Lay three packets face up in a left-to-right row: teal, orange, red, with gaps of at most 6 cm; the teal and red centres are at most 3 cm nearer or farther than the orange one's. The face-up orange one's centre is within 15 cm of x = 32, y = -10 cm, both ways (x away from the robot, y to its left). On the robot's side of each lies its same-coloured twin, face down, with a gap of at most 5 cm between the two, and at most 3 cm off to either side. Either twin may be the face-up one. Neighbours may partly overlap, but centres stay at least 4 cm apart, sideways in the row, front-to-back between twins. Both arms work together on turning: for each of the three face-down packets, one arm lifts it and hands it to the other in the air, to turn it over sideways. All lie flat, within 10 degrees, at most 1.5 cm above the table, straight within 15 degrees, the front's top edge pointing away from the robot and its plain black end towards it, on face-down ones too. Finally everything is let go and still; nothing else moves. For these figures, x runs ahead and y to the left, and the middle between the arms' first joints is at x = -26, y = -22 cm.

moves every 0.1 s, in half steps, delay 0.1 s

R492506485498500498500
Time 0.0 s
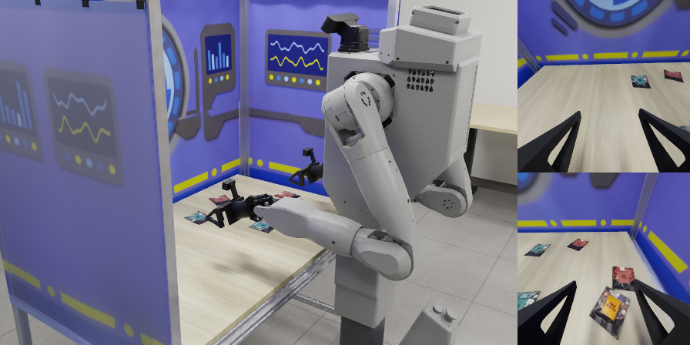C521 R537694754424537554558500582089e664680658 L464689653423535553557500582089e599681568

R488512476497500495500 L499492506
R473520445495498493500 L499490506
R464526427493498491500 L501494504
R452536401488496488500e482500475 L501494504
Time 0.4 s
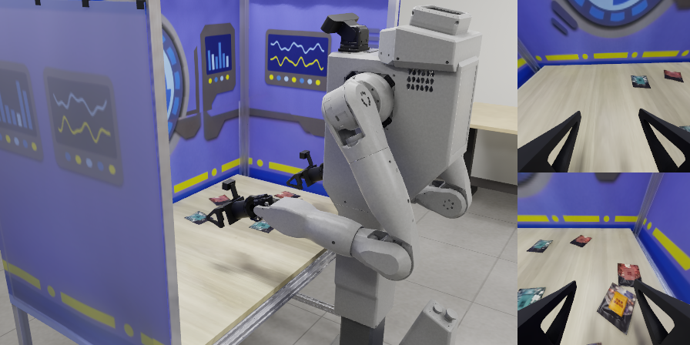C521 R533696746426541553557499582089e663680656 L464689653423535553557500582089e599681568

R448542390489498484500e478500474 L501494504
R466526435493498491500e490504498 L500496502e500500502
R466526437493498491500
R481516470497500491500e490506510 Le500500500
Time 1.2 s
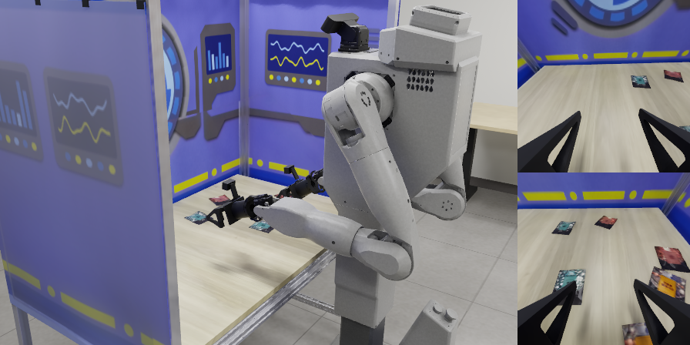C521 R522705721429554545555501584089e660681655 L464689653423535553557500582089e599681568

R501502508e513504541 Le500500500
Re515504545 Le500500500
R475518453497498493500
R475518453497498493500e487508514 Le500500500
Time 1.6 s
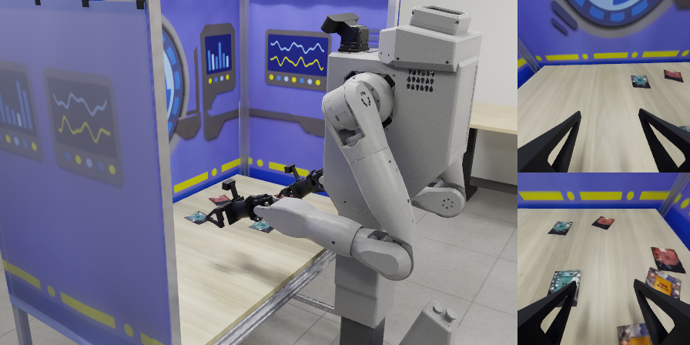C521 R522705723431555547555499583089e663682662 L464689653423535553557500582089e599681568

R483510467494500499500e498506526 Le500500500
Re511504544 Le500500500
R507500517e515504555 Le500500500
R501500504e513504555 Le500500500
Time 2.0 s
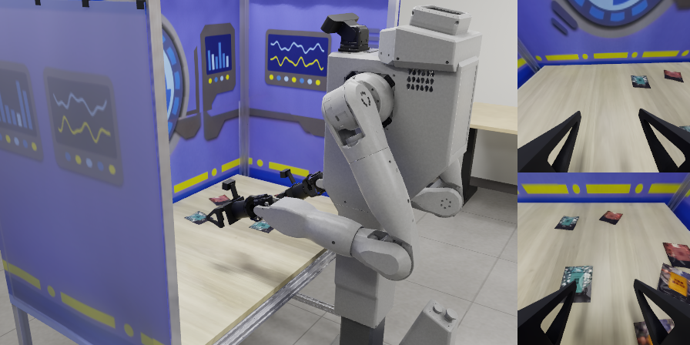C521 R519707716431557545555500584089e661682664 L464689653423535553557500582089e599681568

Re511502553 Le500500500
R484516461495498493500
R486516465497498493500e488506520 Le500500500
R488508476e494506534 Le500500500
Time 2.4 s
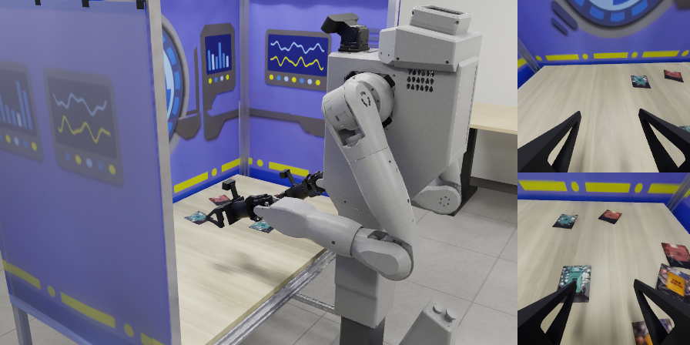C521 R518708715432559545554499584089e662683672 L464689653423535553557500582089e599681568

Re506502550 Le500500500
R504502511e509502556 Le500500500
R503502509e506500558 Le500500500
R483518467497500493500
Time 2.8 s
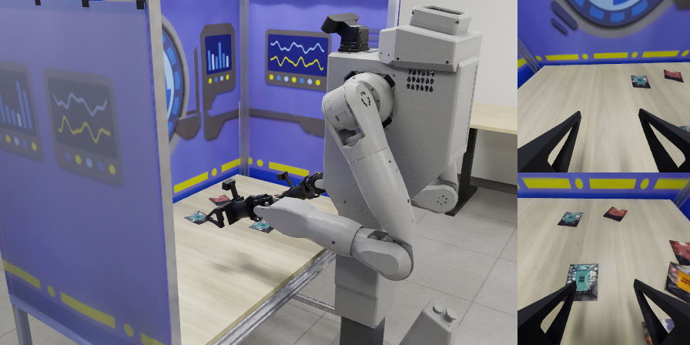C521 R517709713432559544554500584089e661684676 L464689653423535553557500582089e599681568

R483518459495498493500e482508513 Le500500500
R489510472494500497500e490504525 Le500500500
Re500500547 Le500500500
R493512491501502496500
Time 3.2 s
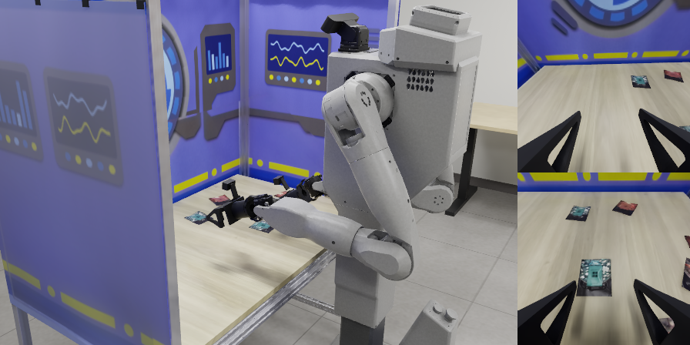C521 R514711705433562541553501585089e659685678 L464689653423535553557500582089e599681568

R494514487e489504529 Le500500500
R496510487e494502537 Le500500500
R501504494e500500551 Le500500500
R494516487499500496500
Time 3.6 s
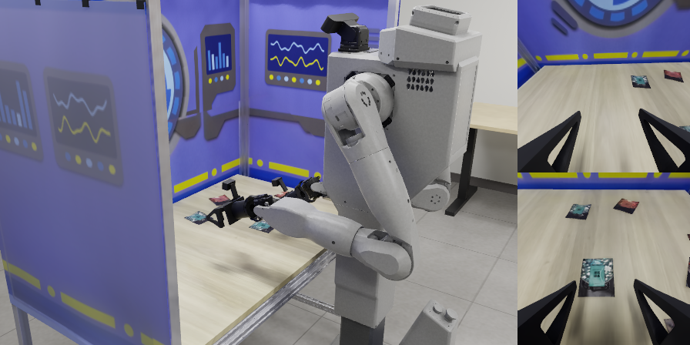C521 R513712703434563541553501585089e657686683 L464689653423535553557500582089e599681568

R494516489e487504528 Le500500500
R496522487
R495528481499502496500
R500528490
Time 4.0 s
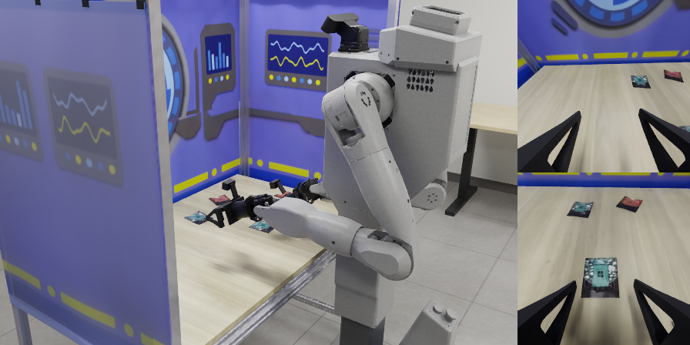C521 R511714702434563541553500585089e655686686 L464689653423535553557500582089e599681568

R503524496
R504512499
R506508501
R506506501
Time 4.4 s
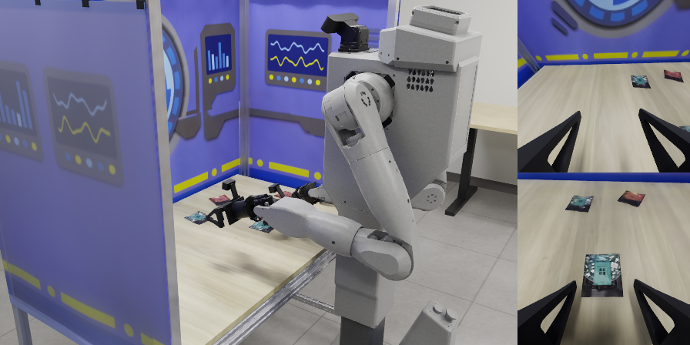C521 R511717701435564541553499585089e654686685 L464689653423535553557500582089e599681568

R506506501
R506506501
R506506501
R504504501
R502502502
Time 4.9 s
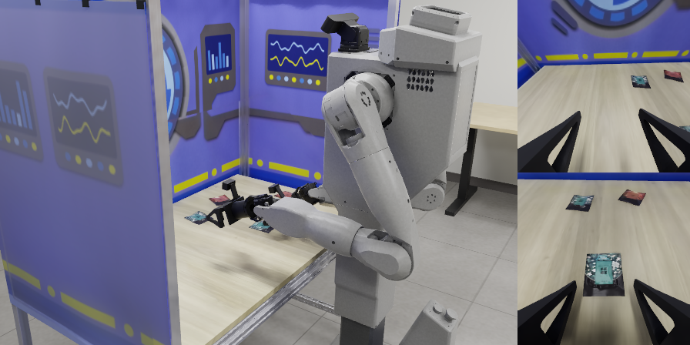C521 R511718700436565541554500584089e654687686 L464689653423535553557500582089e599681568

hold
hold
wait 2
R496486501
R491472503
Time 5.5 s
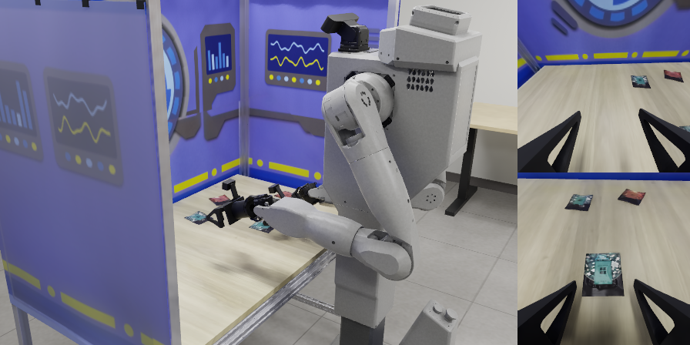C521 R511718700436565541554500584089e654687686 L464689653423535553557500582089e599681568

R457466501
R425468498500502502500
R424494503
R442518506
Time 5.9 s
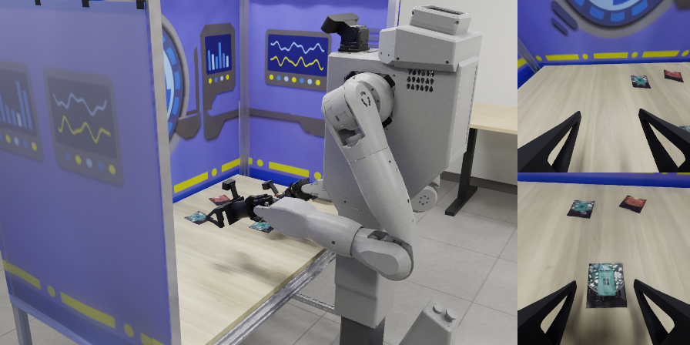C521 R503714701437565542554498584089e647688685 L464689653423535553557500582089e599681568

R478536512e482504473
R504544515e504500464
R513532506
R510518504
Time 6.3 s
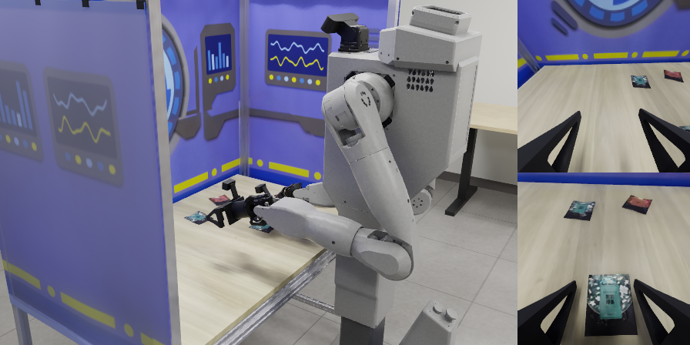C521 R498719705436564542554498584089e642689682 L464689653423535553557500582089e599681568

R503508505
R503504507e501500480
R501502504e502500478
R504502503
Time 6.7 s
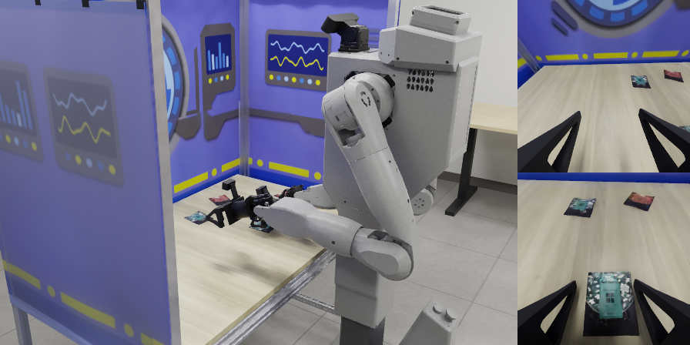C521 R499721705435564542554499584089e643689681 L464689653423535553557500582089e599681568

R501502496
R499500496
hold
hold
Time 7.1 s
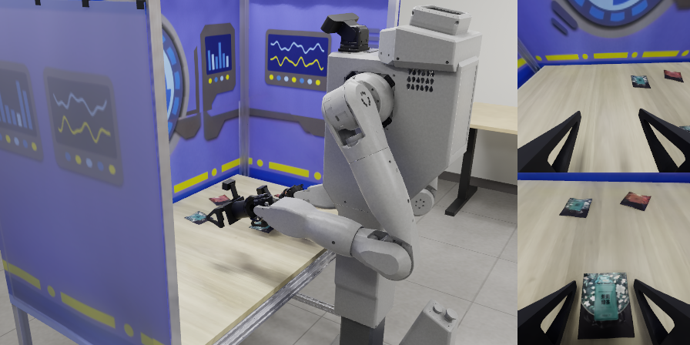C521 R500721706436564542554499584089e643689680 L464689653423535553557500582089e599681568

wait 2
R504508501
R506516503
R506520503
R504518503
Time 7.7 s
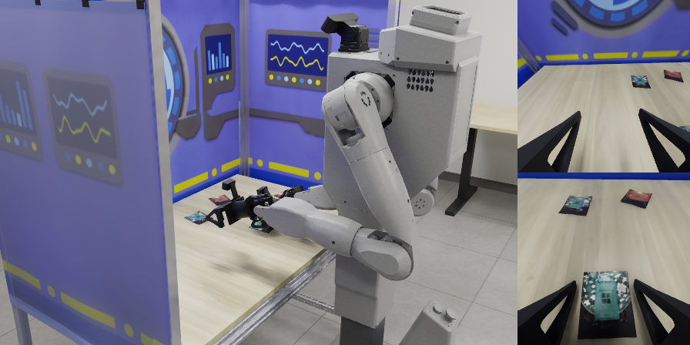C521 R500723706436564542555500584089e643689679 L464689653423535553557500582089e599681568

R502514502
R500512502e499500494
R500510502500500500495e499500494
R502512500498500500495
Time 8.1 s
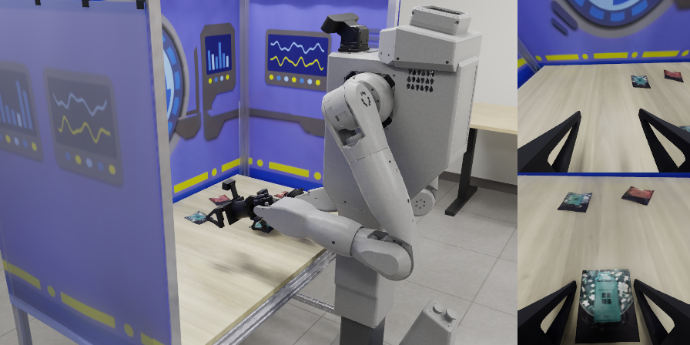C521 R500725706436564542554499584088e644689679 L464689653423535553557500582089e599681568

R502512498498500498491
R504512501500500498491
R504512501500500498491
R506512503501502496491
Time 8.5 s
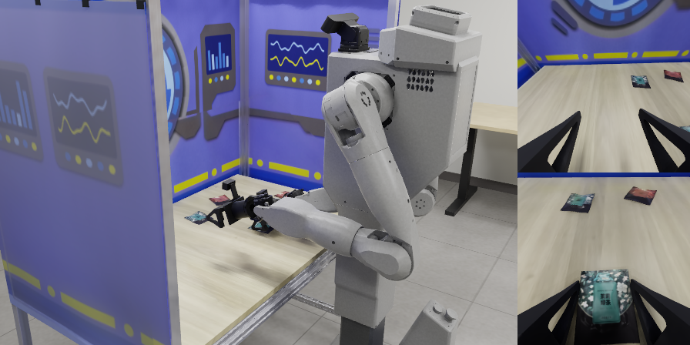C521 R499725705434563541554501584077e643689679 L464689653423535553557500582089e599681568

R506512501501502496492
R508512503501500496493
R507512505501500496494
R508510503500500498495
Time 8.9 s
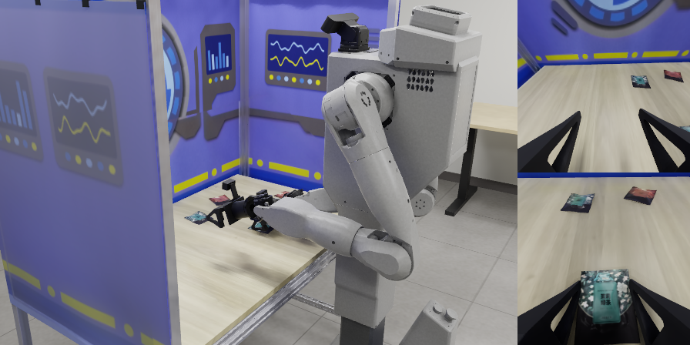C521 R499725704435563541554501584074e643689678 L464689653423535553557500582089e599681568

R504508501500500498495
R504508501500500498505e502500514 Le500500500
R504494501 L498500510505502495500
R507478509 L499500520510502491500
R495448507493500505500 L497498540517504483500
R482424513484500511500e491500482 L493500554524506478500e472518536
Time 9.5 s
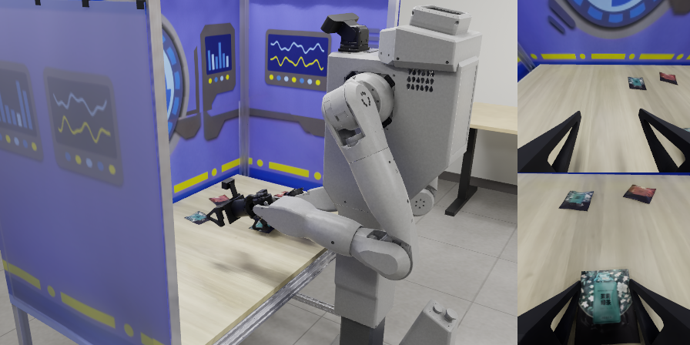C521 R500725704436565541554500584074e643689680 L464689655424535555557496582089e599681570

R461418528472502524500e478504486 L490500569531508471500e462522546
R446428529462502530500 L489502575534508467500
R438442528460502534500 L488500581536508466500
R443450539462504532500 L492498586539508464500e459518564
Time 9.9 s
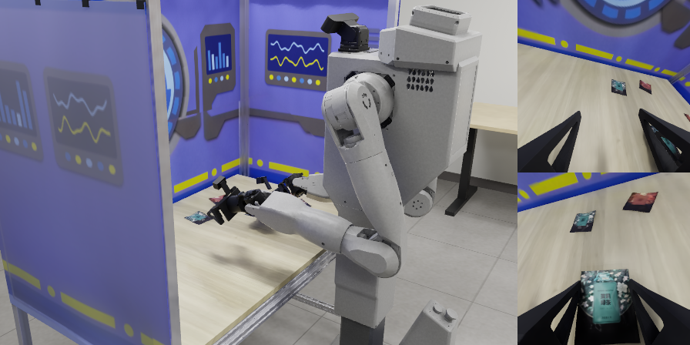C521 R494714710428564527553526581074e640689678 L463689669436537568557464574089e593685580

R443456537460502532500 L492500586539510464500e451516549
R442458533460500532500 L487502577534510465500
R443456535460502530500 L485504577532508465500
R443456537460504530500 L492498586539508464500e460508558
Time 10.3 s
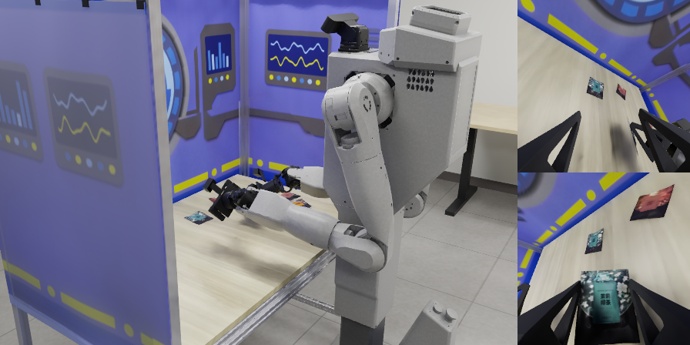C521 R485708718416554510545558568074e633690679 L462690685450532581547432556089e586688593

R441454535460502532500e449502516 L495496592539510464500e454506543
R440454532460502532500e451500524 L489504579534510465500
R442456541462502530500 L482504572532508465500
R446456546462504530500 L494498586539510464500e460498554
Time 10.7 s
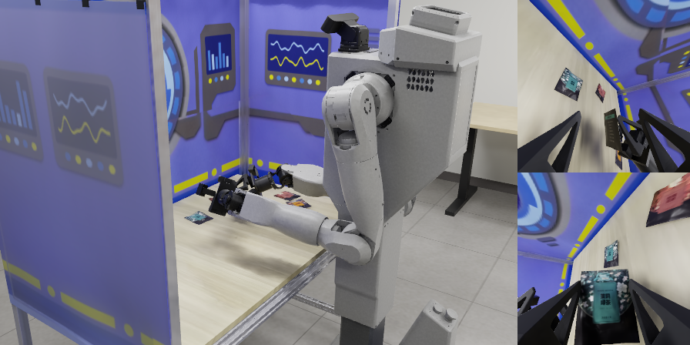C521 R474702724407537497532583545074e623691681 L460691701462521590529410533089e579689604

R463466524479502519500e465498512 L502494561524508480500e463504506
R461466516479500519500e466498519 L495502544517506485500
R452458522467500527500 L485508538520502477500
R452468534465502525500 L498508560523504473500e465500516
